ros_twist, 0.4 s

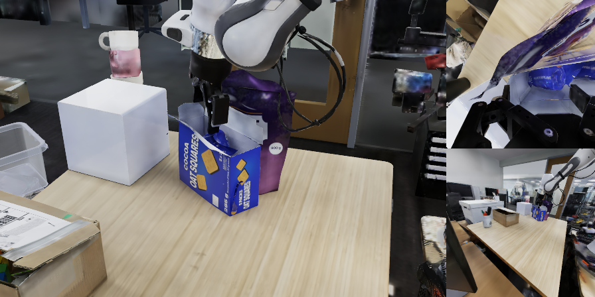R 572 -261 153, 18 -28 -94, -55 77 -34, 88. Camera 318 580 532, 22 -86 -46, -97 -25 0

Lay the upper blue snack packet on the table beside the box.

twist: {linear: {x: 0.012, y: -0.014, z: 0.006}, angular: {x: 0.00, y: -0.01, z: 0.03}}
gripper: {position: 0.088}
